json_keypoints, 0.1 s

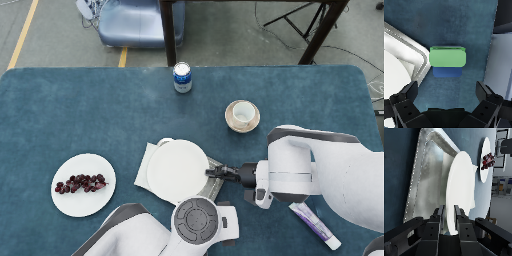R 440 -82 52, 14 85 -50, 8 50 86, 16. L 273 -32 127, -1 0 -100, -99 -10 1, 85. Camera 250 -28 882, 38 2 -92, 2 -100 -1
{"right": {"points": [423.7, -184.3, 112.5, 438.6, -90.8, 36.6, 441.3, -73.1, 67.4]}, "left": {"points": [274.2, -32.0, 247.3, 221.0, -37.6, 127.7, 325.4, -26.7, 126.9]}}

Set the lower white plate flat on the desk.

{"right": {"points": [423.6, -183.9, 116.1, 439.6, -83.1, 52.1, 441.0, -74.0, 69.9]}, "left": {"points": [274.1, -32.0, 247.4, 221.1, -37.4, 127.8, 325.5, -26.5, 127.0]}}
